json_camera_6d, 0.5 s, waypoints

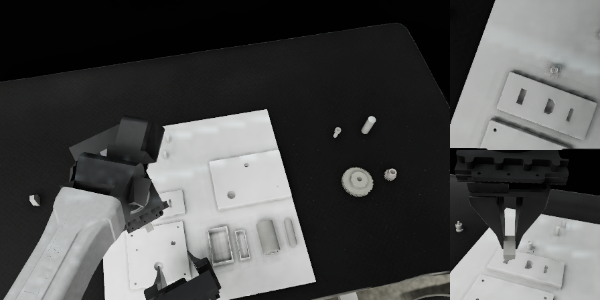R -84 198 679, -45 -67 59, 88 -43 17, 52. L -137 122 679, -18 18 97, 86 -45 24, 10. Camera 763, 0 -46 -89
{"right": {"position": [-0.084, 0.198, 0.679], "rotation": [-0.140, -0.602, -0.786, 0.884, -0.434, 0.175], "gripper": 0.052}, "left": {"position": [-0.137, 0.122, 0.679], "rotation": [-0.479, -0.875, 0.072, 0.860, -0.451, 0.237], "gripper": 0.010}}

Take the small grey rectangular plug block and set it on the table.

{"right": {"position": [-0.018, 0.209, 0.661], "rotation": [-0.131, -0.730, -0.671, 0.924, -0.336, 0.185], "gripper": 0.052}, "left": {"position": [-0.246, 0.141, 0.677], "rotation": [-0.459, -0.863, 0.209, 0.881, -0.414, 0.228], "gripper": 0.000}}
